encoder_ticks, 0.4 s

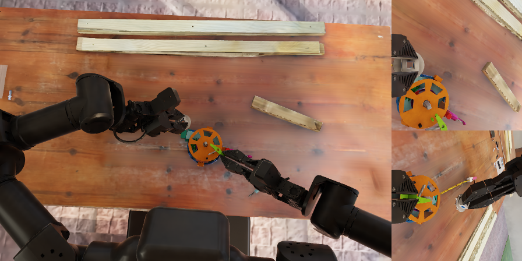R joints -26 -99 66 -150 -56 3 -2, 293 -106 130, 42 72 -55, 87 -50 0, 8. L joints -83 53 -77 -122 100 65 15, 395 42 135, 23 -45 -87, -89 -47 1, 20. Camera 141 -22 1122, 22 2 -97, 7 -100 0
1757,924,2801,342,1408,2087,2021,8,1103,2650,1167,663,3181,2790,2219,20

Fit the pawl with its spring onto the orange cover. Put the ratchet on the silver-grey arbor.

1773,961,2810,362,1441,2089,2024,0,1102,2650,1167,663,3182,2790,2219,0
